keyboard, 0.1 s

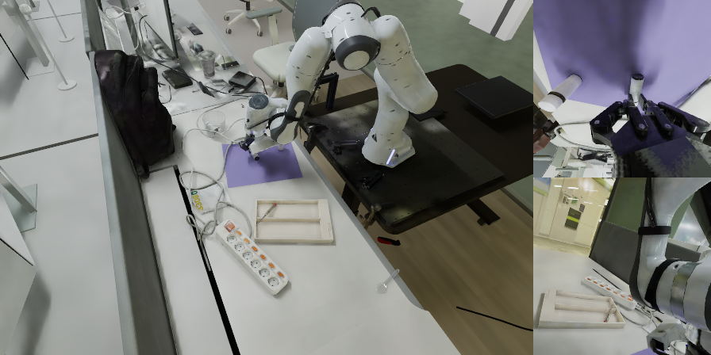R -65 991 1035, -11 96 28, -90 3 -44, 22. Camera 1018, 0 75 66, 100 0 0

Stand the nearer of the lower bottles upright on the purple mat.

> x17
